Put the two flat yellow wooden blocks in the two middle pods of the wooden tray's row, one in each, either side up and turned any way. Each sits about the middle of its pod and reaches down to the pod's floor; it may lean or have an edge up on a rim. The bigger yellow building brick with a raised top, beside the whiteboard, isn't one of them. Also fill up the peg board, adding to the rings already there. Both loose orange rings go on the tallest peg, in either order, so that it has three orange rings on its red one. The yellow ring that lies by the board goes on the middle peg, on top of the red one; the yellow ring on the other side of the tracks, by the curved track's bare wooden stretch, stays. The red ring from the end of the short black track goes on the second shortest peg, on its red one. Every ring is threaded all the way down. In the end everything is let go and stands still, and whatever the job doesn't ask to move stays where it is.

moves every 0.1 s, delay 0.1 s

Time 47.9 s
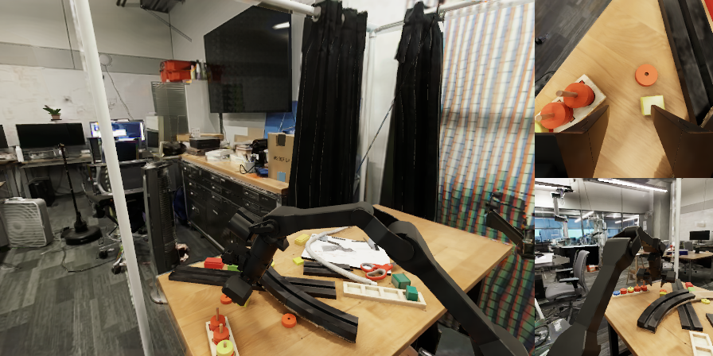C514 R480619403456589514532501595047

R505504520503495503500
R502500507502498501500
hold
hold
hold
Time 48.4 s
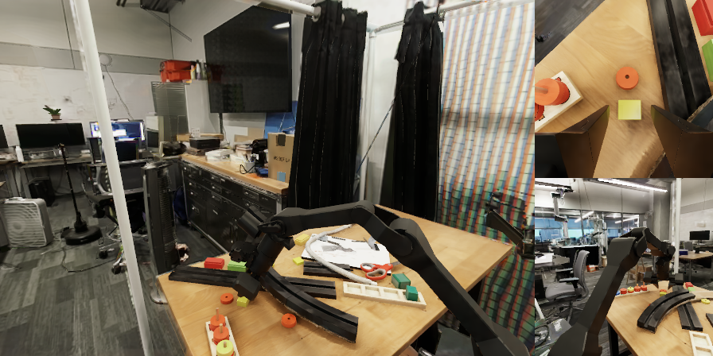C514 R481620407453587514527499596047

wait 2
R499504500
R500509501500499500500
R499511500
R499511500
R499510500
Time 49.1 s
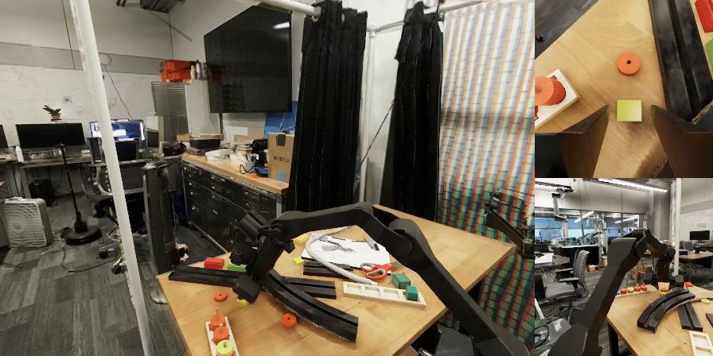C514 R481624408452587514527499596047

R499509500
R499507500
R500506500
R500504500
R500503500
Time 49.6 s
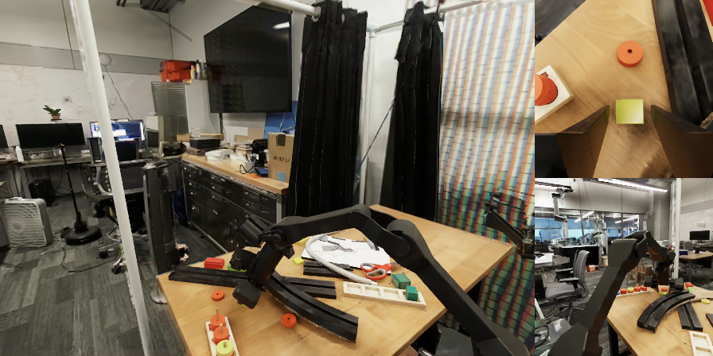C514 R481627408452587514527499596047

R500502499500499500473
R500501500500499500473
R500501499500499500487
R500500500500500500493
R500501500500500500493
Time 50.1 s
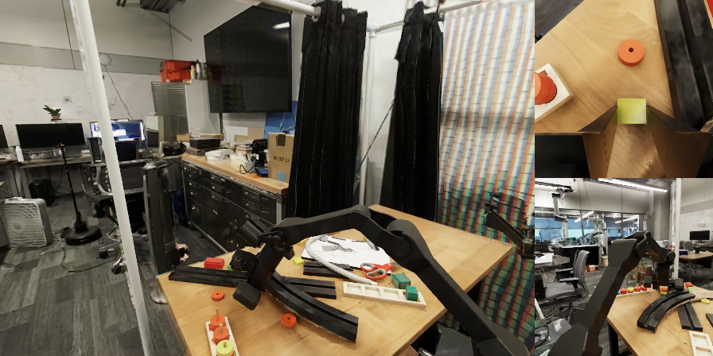C514 R481627408452587514526499596028

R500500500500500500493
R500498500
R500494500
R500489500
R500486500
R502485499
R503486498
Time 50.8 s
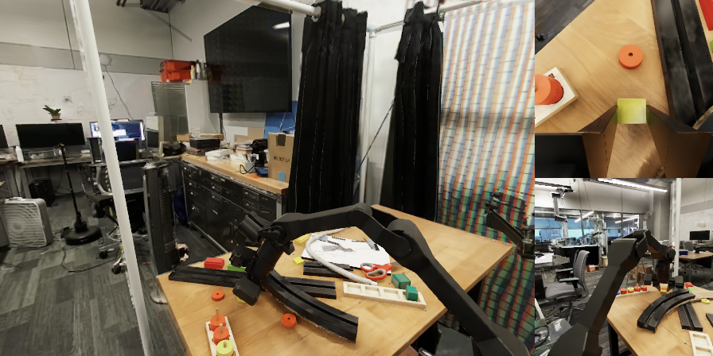C514 R481623408452587513526499596028

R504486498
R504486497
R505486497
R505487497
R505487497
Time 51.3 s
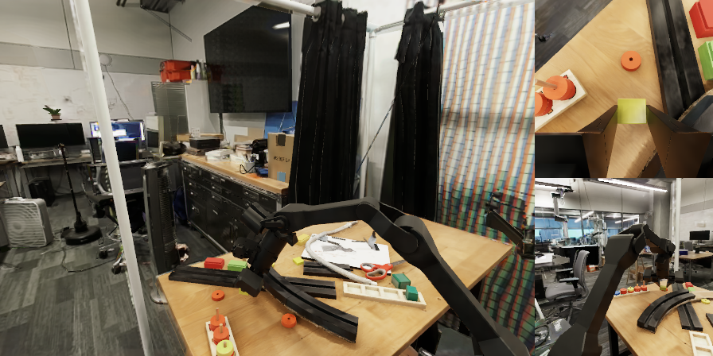C514 R483616406452587514526499596028

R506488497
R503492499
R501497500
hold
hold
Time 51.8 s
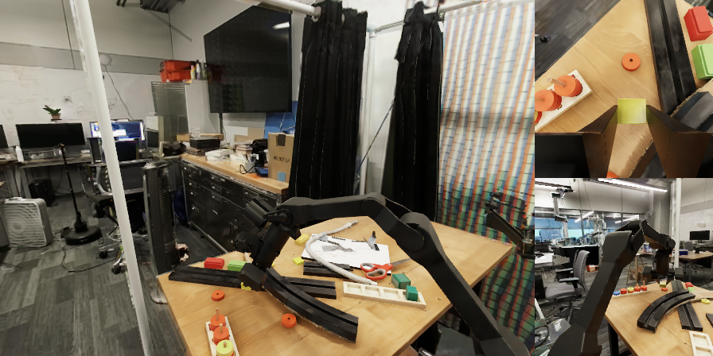C514 R485613406452587514526499596028

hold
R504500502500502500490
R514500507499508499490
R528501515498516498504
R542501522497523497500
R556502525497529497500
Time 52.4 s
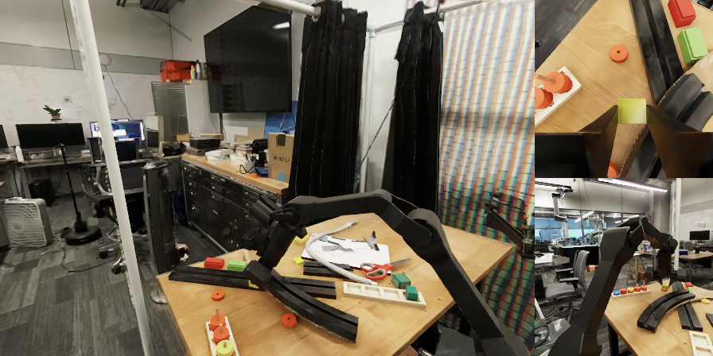C514 R494613411458588520544501590027

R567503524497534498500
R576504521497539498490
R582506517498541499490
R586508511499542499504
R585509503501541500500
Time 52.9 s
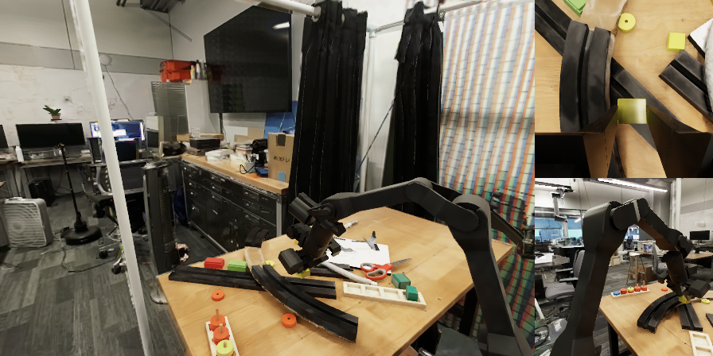C514 R533614420482590539590499544027

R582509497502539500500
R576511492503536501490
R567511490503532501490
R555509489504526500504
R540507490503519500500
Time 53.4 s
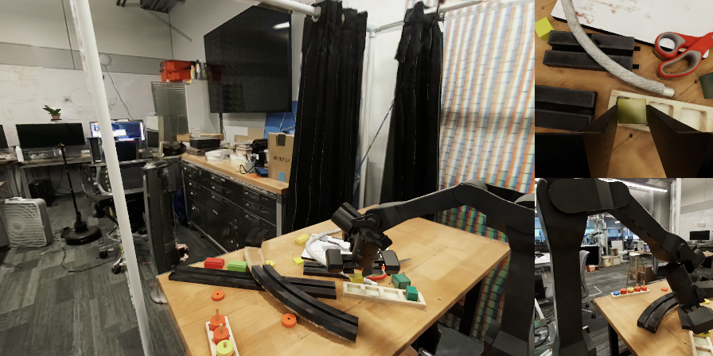C514 R569618417509588547599498485027

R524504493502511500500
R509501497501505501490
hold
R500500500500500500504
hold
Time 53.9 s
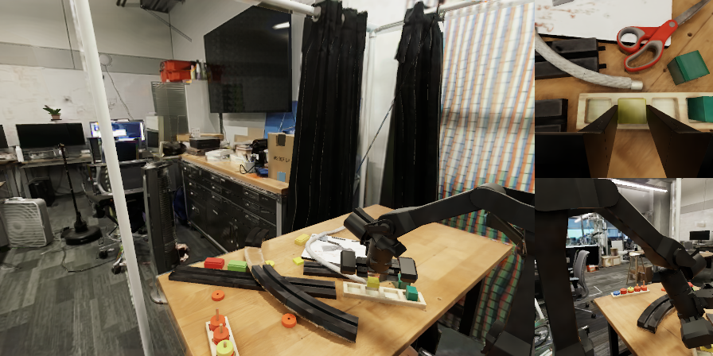C514 R575619415513587548597499475027

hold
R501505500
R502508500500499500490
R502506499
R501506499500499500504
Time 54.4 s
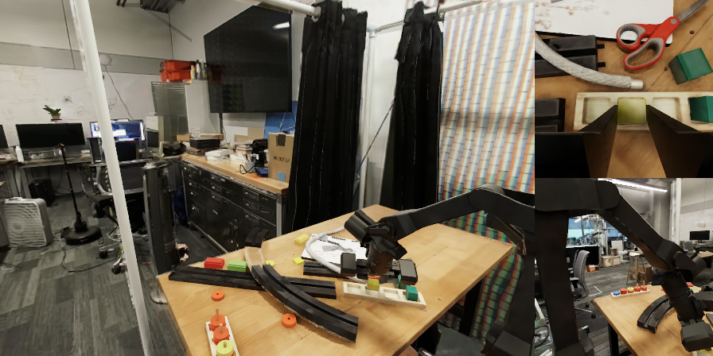C514 R575621415513587548597499476027

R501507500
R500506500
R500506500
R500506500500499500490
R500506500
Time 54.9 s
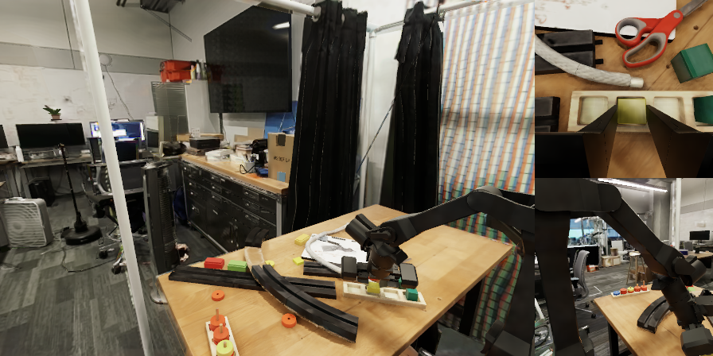C514 R575623415512587548597499477027

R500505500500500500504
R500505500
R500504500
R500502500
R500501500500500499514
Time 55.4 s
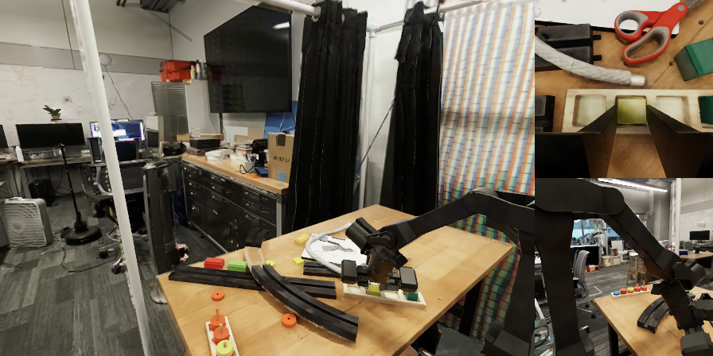C514 R575625415512587548597499477027

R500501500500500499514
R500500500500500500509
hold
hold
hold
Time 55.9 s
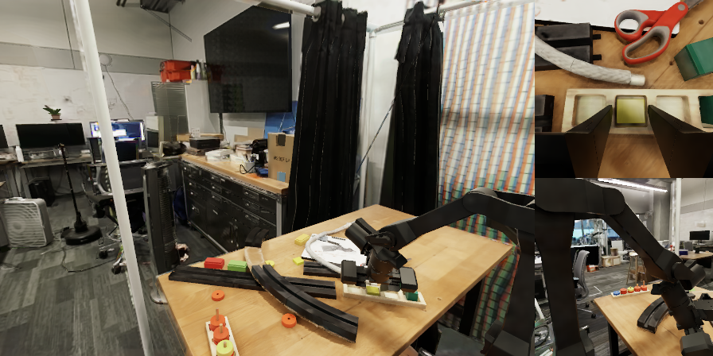C514 R575626415512587548597499477041

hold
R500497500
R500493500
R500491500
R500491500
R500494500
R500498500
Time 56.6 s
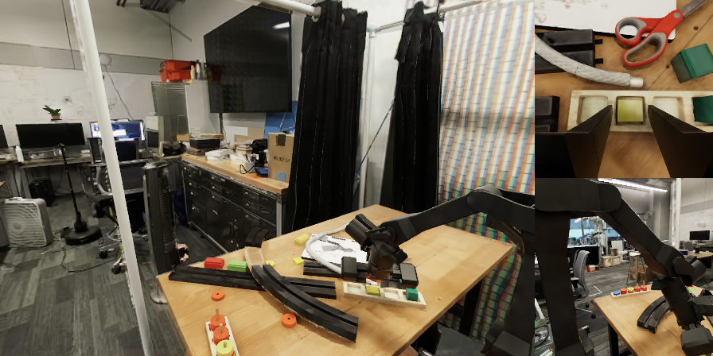C514 R575622415512587548597499477041

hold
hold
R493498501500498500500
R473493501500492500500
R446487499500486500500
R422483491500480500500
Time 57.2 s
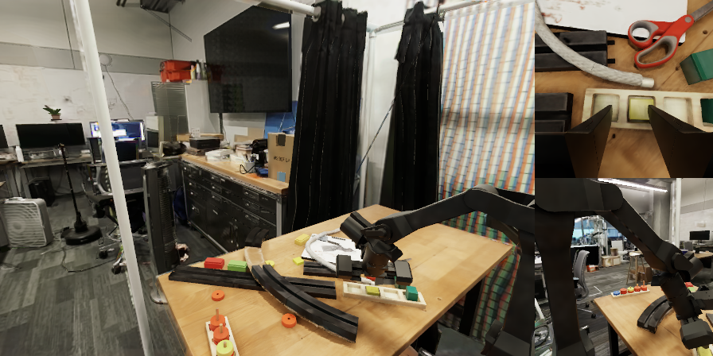C514 R565620415508587549599499487041

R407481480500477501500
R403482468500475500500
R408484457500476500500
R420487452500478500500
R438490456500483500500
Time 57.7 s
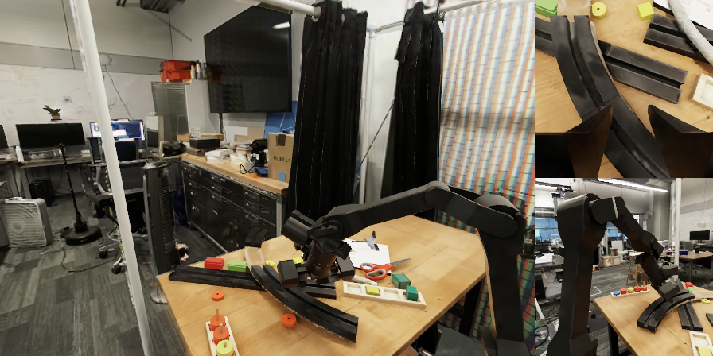C514 R523613401489587548597499524041

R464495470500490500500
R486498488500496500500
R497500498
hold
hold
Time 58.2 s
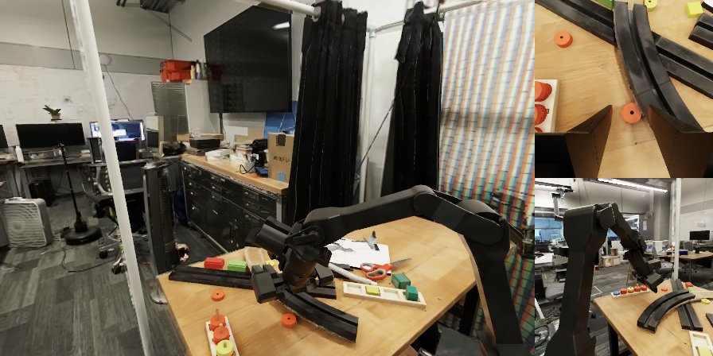C514 R510611391483587546593499536041

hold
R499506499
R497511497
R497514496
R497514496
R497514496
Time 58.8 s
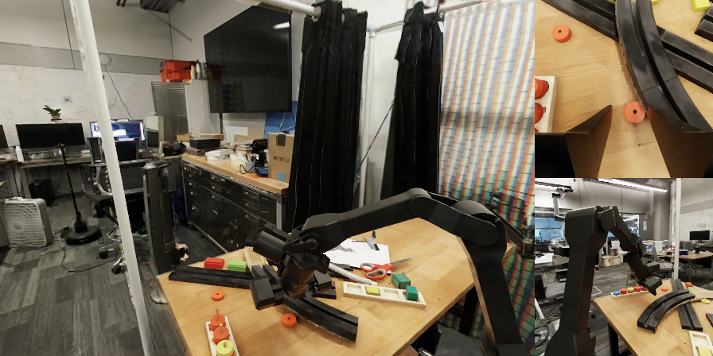C514 R509615390483587546593499536041

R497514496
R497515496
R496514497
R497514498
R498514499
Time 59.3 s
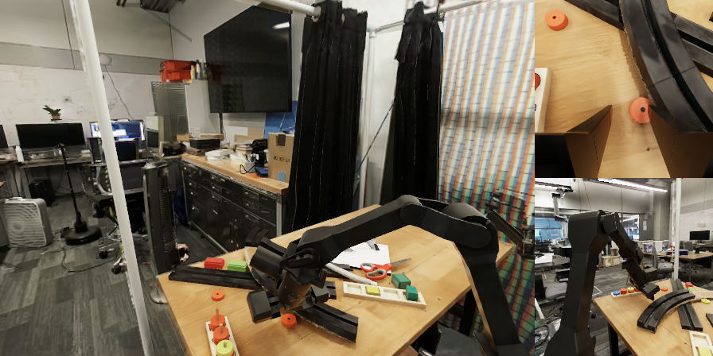C514 R508622388483587547593499536041

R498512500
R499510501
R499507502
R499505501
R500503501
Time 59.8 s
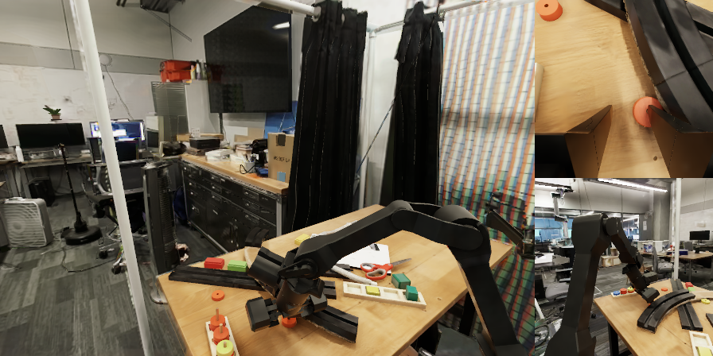C514 R507626388483587547593499536041

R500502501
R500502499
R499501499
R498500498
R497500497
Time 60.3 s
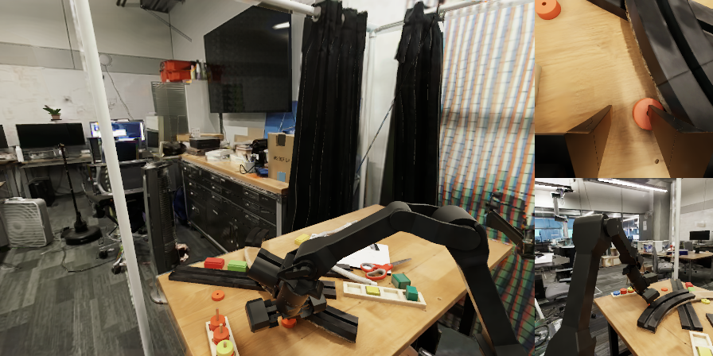C514 R506627388483587547593499536041

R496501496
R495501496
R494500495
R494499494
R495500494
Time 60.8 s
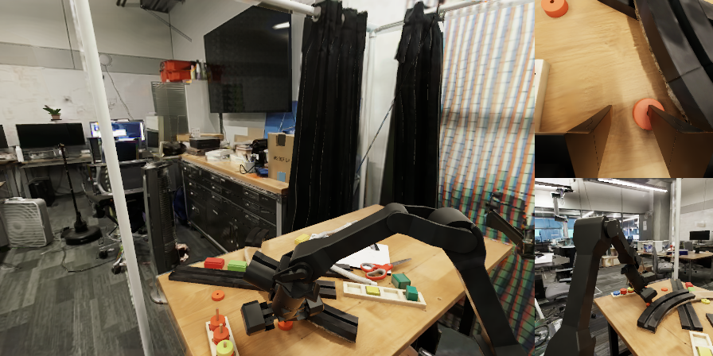C514 R504627386483587547593499536041

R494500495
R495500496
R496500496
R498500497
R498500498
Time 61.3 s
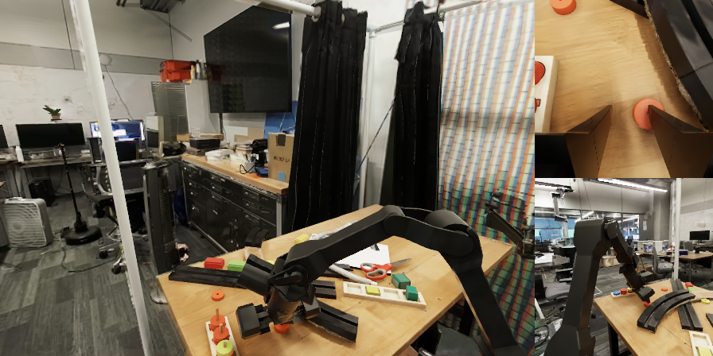C514 R502627384483587547593498536041

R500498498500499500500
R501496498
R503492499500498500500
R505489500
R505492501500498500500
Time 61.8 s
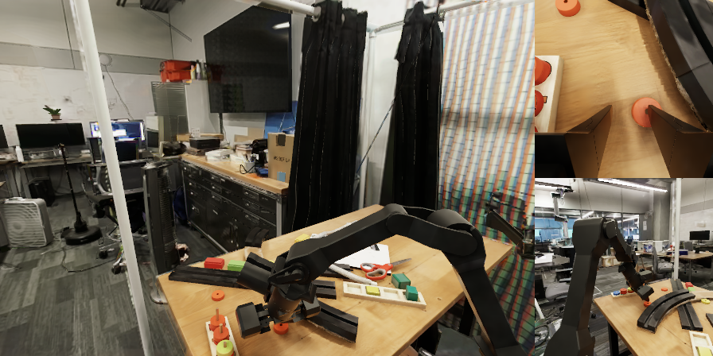C514 R502624383482587547592499538041

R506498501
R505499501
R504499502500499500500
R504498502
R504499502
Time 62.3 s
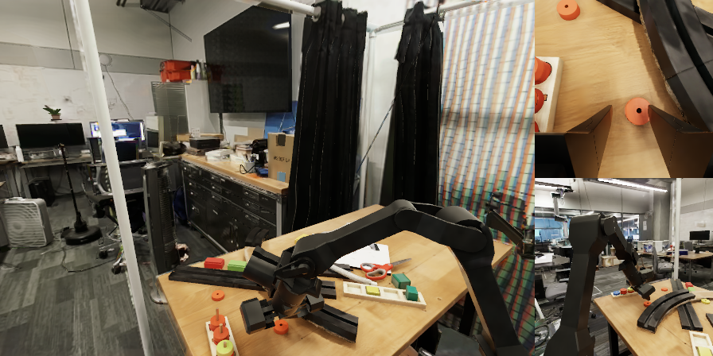C514 R504623384481587546592499539041

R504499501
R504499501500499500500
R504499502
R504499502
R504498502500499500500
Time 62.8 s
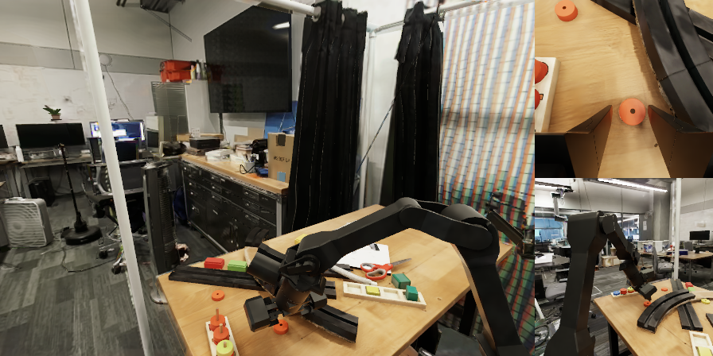C514 R506622385481587546592499540041

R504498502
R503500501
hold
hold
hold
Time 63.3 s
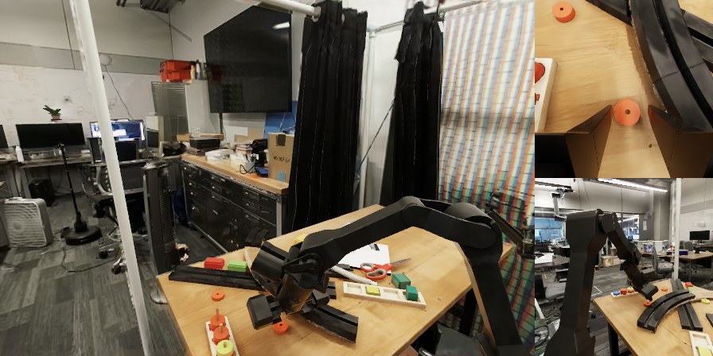C514 R507622386481587546591499541041

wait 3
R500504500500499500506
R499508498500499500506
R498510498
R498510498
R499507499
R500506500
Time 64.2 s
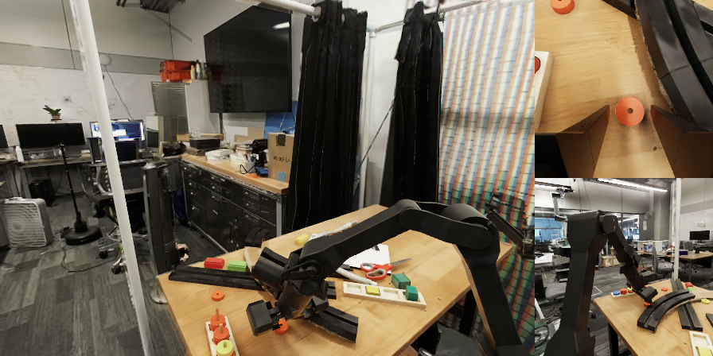C514 R507626385480587546591499542047

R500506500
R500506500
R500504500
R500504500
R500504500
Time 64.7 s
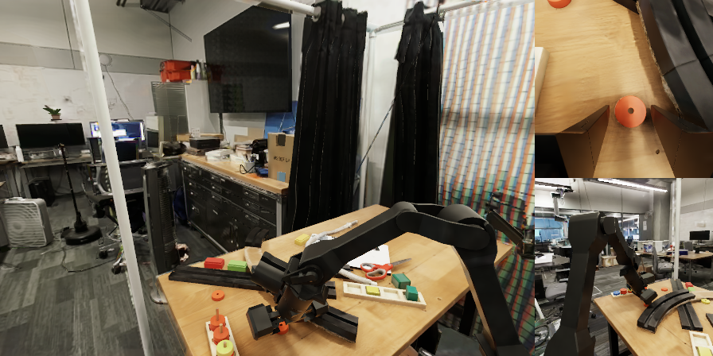C514 R507628385480587546591499542047

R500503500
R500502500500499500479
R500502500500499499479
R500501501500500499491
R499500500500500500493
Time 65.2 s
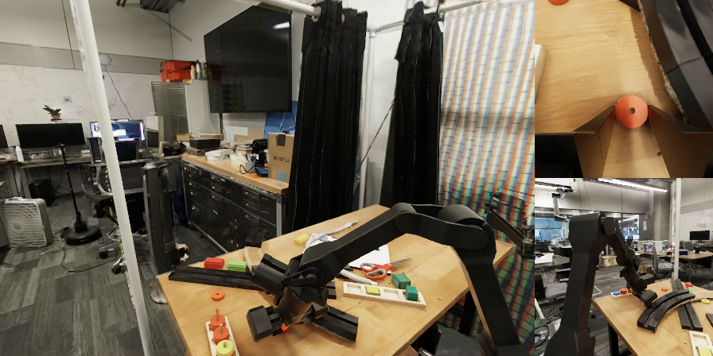C514 R507629385480587545591499542034

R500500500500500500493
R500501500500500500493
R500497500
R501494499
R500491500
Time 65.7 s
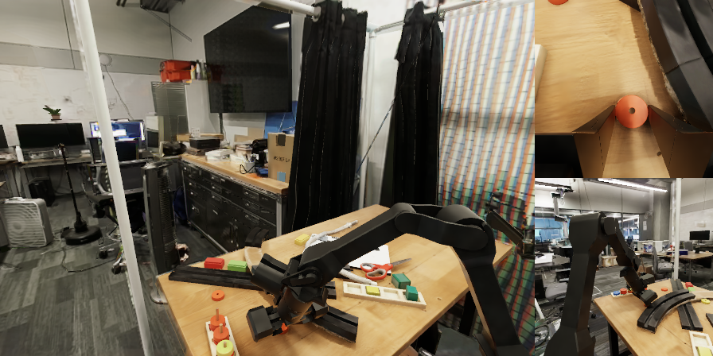C514 R507628385480587545591498542034

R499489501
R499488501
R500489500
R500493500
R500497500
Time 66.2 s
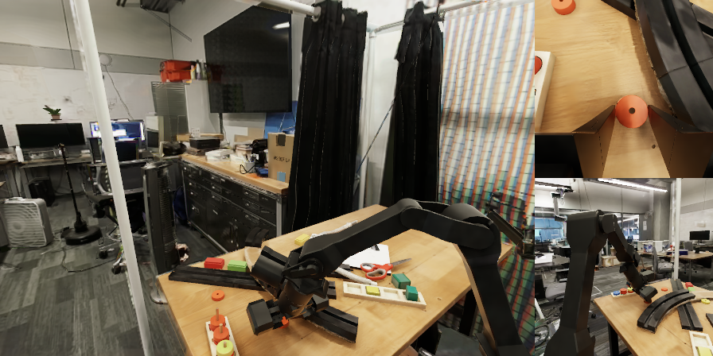C514 R507624385480587545591499542034

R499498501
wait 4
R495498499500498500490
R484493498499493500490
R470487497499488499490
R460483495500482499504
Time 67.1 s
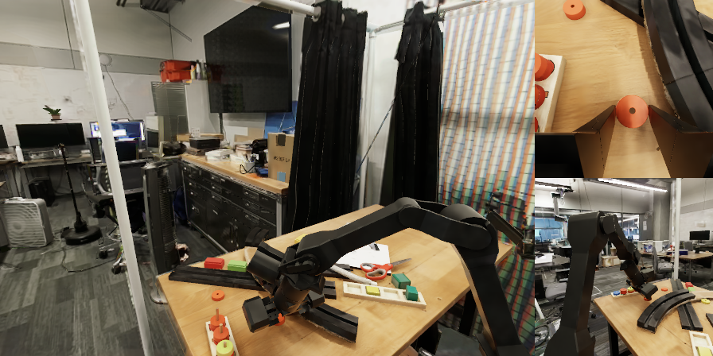C514 R501621385476587543587499550033

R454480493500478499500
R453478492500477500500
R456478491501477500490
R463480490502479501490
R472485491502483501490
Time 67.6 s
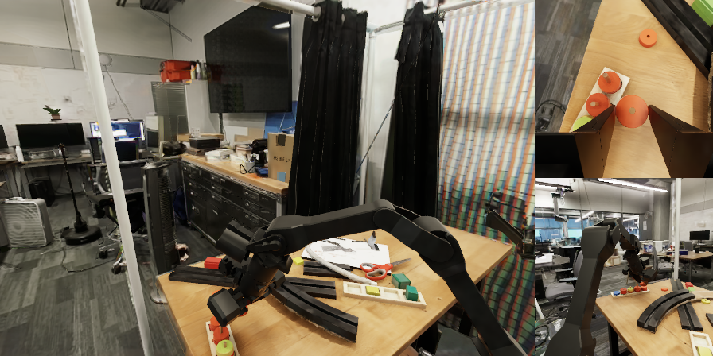C514 R480612381463587532565500576033

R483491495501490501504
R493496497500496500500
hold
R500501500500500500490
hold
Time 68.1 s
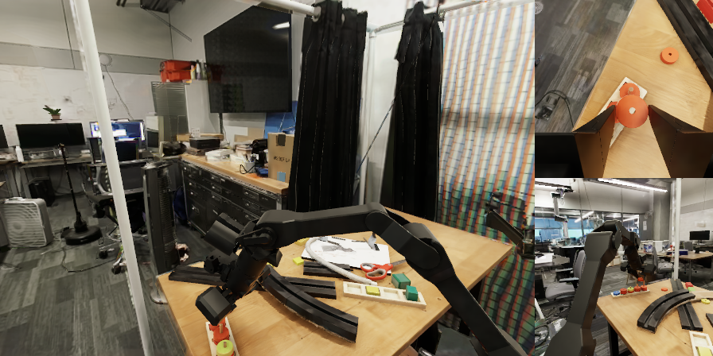C514 R474609379459587527554499584033

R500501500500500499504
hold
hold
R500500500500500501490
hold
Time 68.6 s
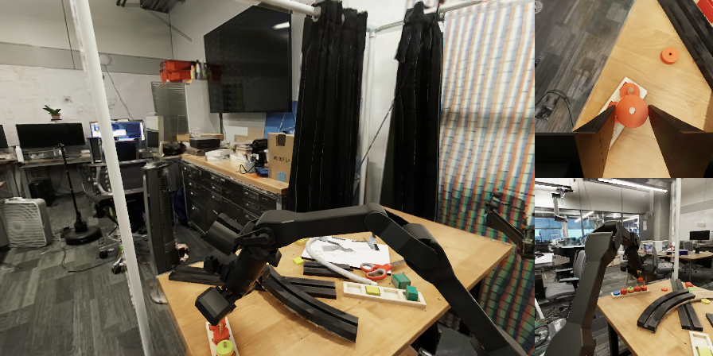C514 R474610379459587527554499584033

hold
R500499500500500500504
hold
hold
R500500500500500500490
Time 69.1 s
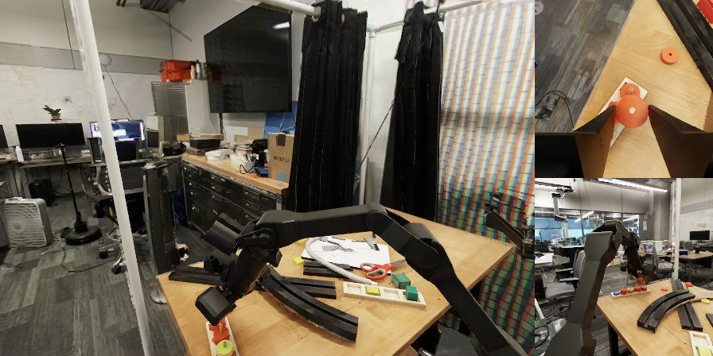C514 R474609379459587527554499584033

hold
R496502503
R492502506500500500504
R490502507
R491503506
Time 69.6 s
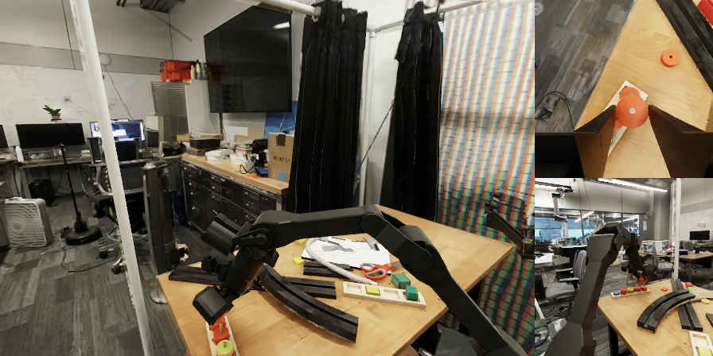C514 R471610381459587528555500584033

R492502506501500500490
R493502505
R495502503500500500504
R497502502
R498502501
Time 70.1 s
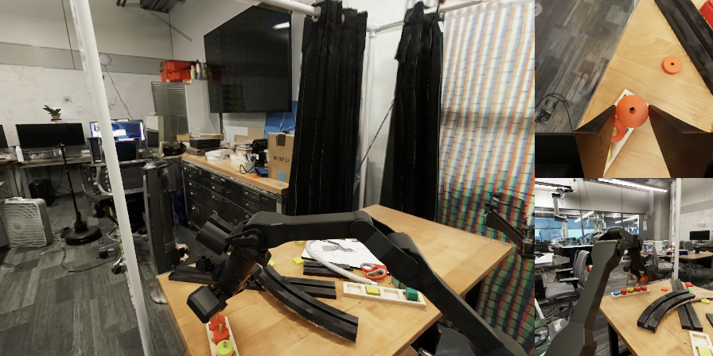C514 R469611383459587528555499584033

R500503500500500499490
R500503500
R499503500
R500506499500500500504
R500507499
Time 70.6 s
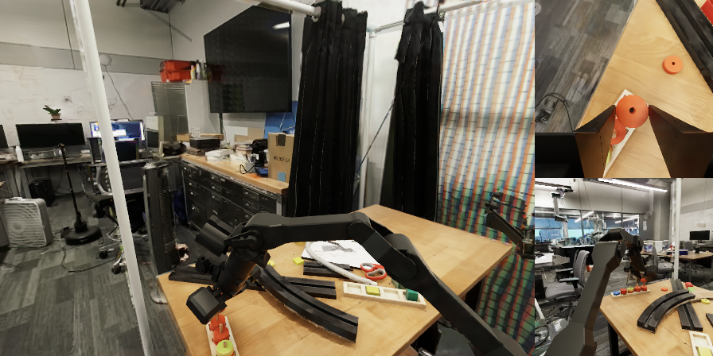C514 R468613383459587528555499583033

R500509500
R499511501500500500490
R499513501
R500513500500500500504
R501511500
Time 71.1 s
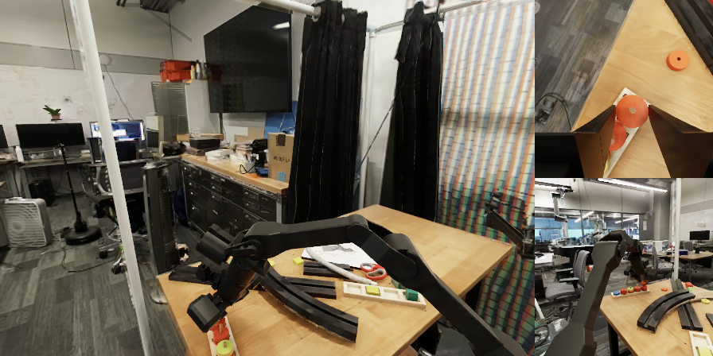C514 R468618383459587528555499583033

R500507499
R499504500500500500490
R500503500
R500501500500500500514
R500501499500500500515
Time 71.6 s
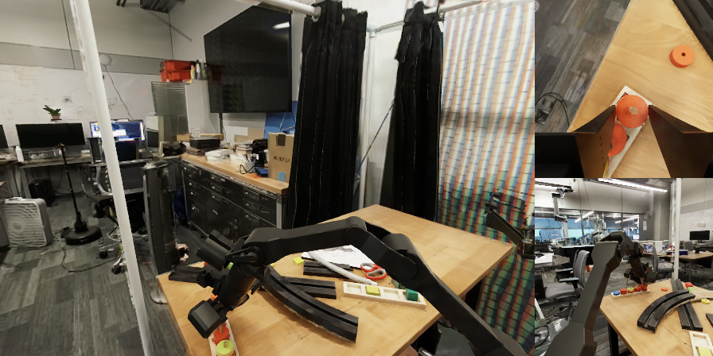C514 R468620383459587528555499583034

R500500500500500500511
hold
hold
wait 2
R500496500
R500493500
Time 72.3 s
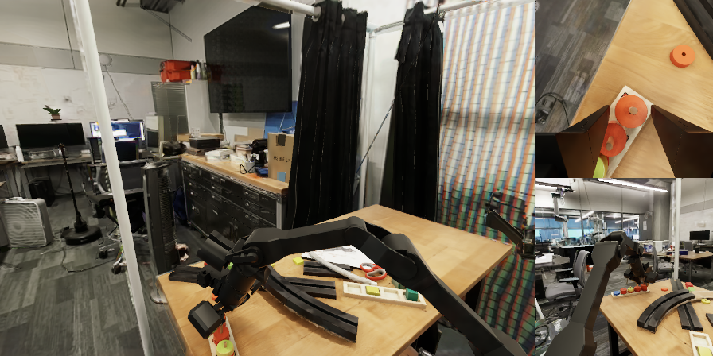C514 R468620383459587528555499583047

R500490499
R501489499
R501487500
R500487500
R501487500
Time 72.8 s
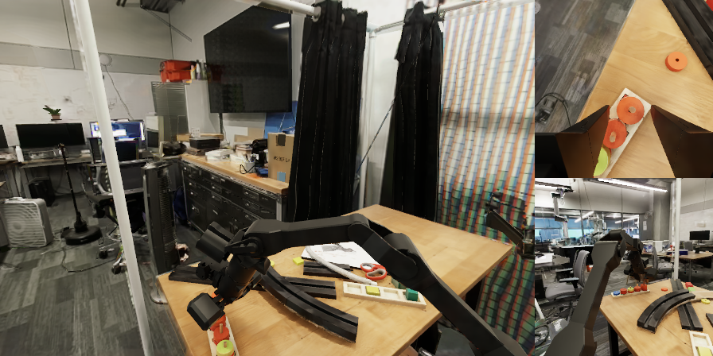C514 R468614383459587528555499584047

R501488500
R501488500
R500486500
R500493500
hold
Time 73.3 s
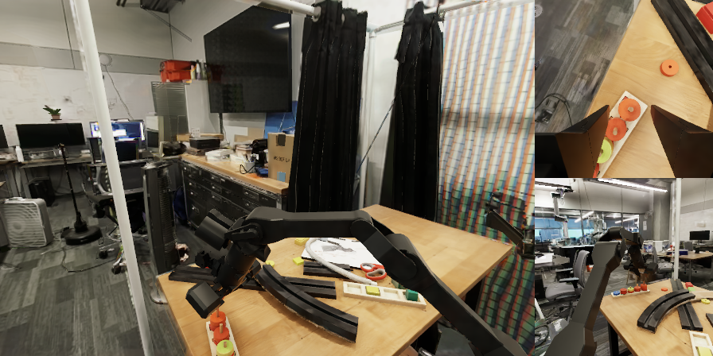C514 R468608383459587528555499584047

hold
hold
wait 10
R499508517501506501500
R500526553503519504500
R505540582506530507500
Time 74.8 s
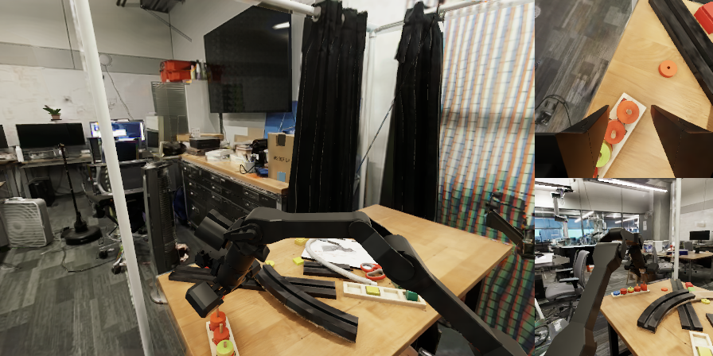C514 R468612390460585533563499578047

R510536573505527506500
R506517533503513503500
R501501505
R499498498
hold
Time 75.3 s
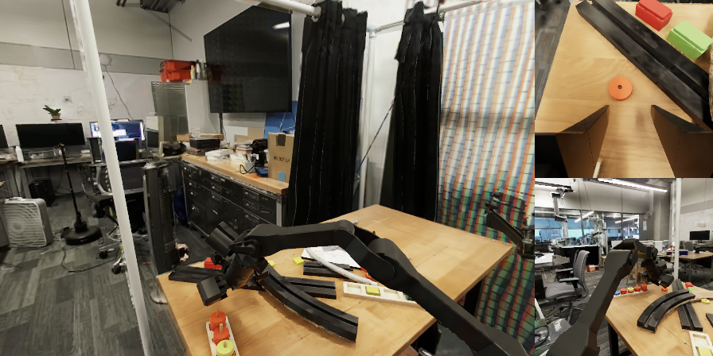C514 R471622409466581547580499560047

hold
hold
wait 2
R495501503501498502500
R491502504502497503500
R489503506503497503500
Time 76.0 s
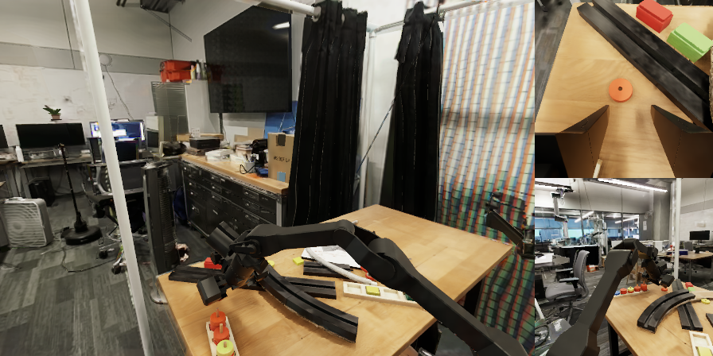C514 R469622410463580547578500562047

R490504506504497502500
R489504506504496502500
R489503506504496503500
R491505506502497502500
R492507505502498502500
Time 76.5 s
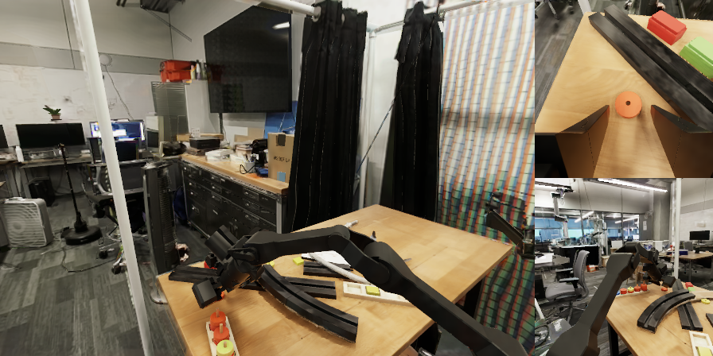C514 R464625412457575550575499567047

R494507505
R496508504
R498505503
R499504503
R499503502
